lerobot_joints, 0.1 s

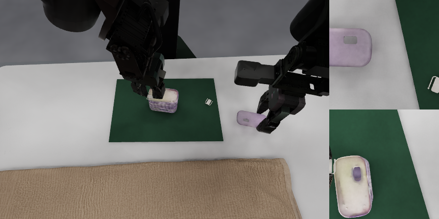R joints -105 -20 128 -84 -13 -17 57, 427 -54 101, -13 4 -99, 31 95 0, 19. L joints -69 49 -87 -91 -10 27 -71, 486 261 38, 0 0 -100, -96 27 0, 47. Camera 715 -23 559, -47 1 -88, 4 100 -1
{"right_j1.pos": -104.7, "right_j2.pos": -19.7, "right_j3.pos": 127.8, "right_j4.pos": -84.4, "right_j5.pos": -13.1, "right_j6.pos": -16.9, "right_j7.pos": 57.2, "right_grip.pos": 20, "left_j1.pos": -68.9, "left_j2.pos": 48.8, "left_j3.pos": -87.3, "left_j4.pos": -90.6, "left_j5.pos": -9.8, "left_j6.pos": 27.4, "left_j7.pos": -71.4, "left_grip.pos": 49}

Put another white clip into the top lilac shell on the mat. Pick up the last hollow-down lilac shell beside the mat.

{"right_j1.pos": -102.8, "right_j2.pos": -19.4, "right_j3.pos": 125.5, "right_j4.pos": -84.3, "right_j5.pos": -10.5, "right_j6.pos": -17.9, "right_j7.pos": 58.5, "right_grip.pos": 15, "left_j1.pos": -68.9, "left_j2.pos": 48.8, "left_j3.pos": -87.3, "left_j4.pos": -90.6, "left_j5.pos": -9.8, "left_j6.pos": 27.4, "left_j7.pos": -71.4, "left_grip.pos": 41}
